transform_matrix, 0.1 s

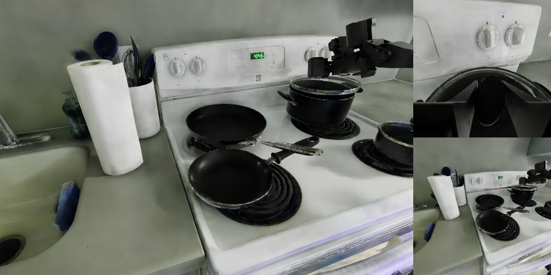R 635 40 189, 90 -23 -38, -24 -97 1, 32. Camera 15 682 401, 81 -25 -53, -31 -95 -2
matrix: 0.367 -0.241 0.899 0.635 -0.082 -0.970 -0.227 0.040 0.927 0.010 -0.375 0.189; gripper: 0.032

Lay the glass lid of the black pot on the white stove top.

matrix: 0.338 -0.243 0.909 0.635 -0.085 -0.970 -0.227 0.040 0.937 -0.001 -0.349 0.195; gripper: 0.025
